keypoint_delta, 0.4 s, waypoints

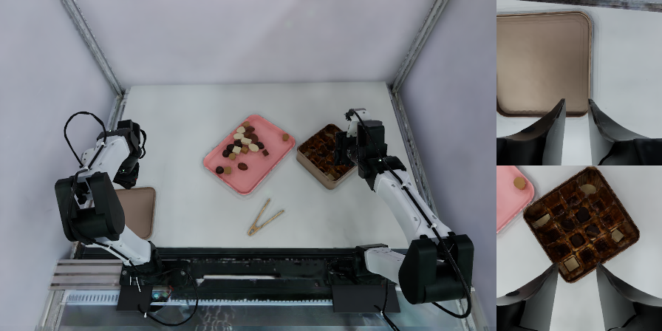R 271 793 501, -8 63 77, 99 1 10, 44. L -421 857 440, -58 82 -5, -7 2 100, 26. Camera 957, -3 87 50, 100 3 0

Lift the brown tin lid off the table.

R500501500505499500496499499 L475560519501500498499500506
